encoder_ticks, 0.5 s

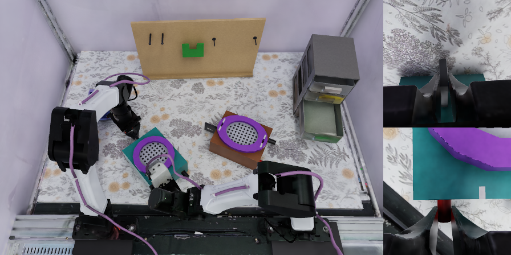R joints 85 110 59 0 32 32, 111 124 38, 58 50 -65, 65 -76 0, 17. L joints -8 109 75 -53 -2 -49, 328 246 46, 5 4 -100, 67 -74 1, 10. Camera -173 12 972, 50 2 -87, 1 -100 -2
3011,3294,2723,2051,2413,2415,17,1963,3291,2901,1444,2021,1486,10

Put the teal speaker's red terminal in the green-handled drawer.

3035,3246,2660,2066,2402,2405,13,1961,3293,2901,1446,2014,1484,0
